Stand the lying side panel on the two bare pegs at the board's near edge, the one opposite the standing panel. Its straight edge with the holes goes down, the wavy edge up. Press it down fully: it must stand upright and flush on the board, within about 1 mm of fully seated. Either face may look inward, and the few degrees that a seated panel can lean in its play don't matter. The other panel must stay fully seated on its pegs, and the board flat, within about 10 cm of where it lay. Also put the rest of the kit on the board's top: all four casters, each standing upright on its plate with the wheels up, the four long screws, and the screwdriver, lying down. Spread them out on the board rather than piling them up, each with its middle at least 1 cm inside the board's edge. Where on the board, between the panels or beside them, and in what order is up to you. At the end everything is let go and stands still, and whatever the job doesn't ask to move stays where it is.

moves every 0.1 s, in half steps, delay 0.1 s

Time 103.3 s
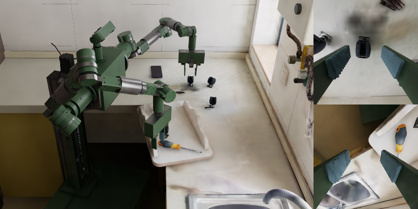C534 R495760569500600500550500586059e436649525 L546781757499600500400499504059e507725827

L502500506
L502500506
L501500504
L501500502
L501500502
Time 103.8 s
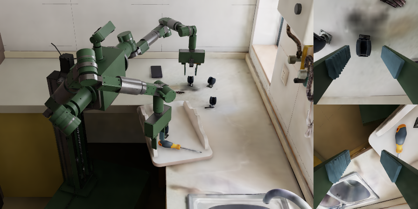C534 R495760569500600500550500586059e436649525 L546781758499600500400499504059e507725828

L501500502500502500505
hold
hold
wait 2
L503508501
L506516504
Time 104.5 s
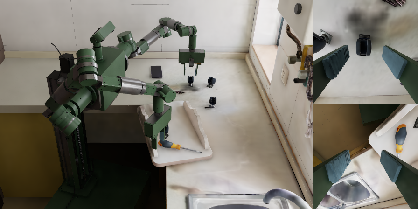C534 R495760569500600500550500586059e436649525 L547781758499600500400499505064e506725828

L506522504
L504524505
L501524502
L500524500
L500516500
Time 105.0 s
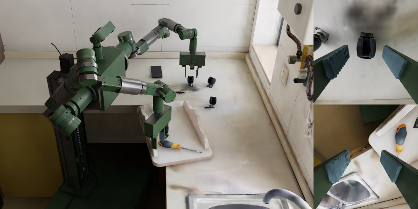C534 R495760569500600500550500586059e436649525 L548787759499600500400499505064e505727828

L500514500
L500516500
L498516501
L500510500
L500508500
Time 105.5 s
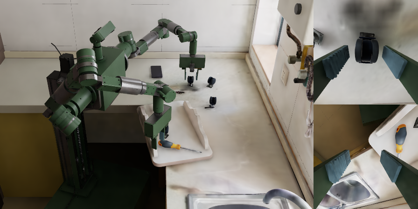C534 R495760569500600500550500586059e436649525 L548791759499600500400499505064e505728829

L500512500
L500512500
L500508500
L500504500500502500460
L500502500500502500460
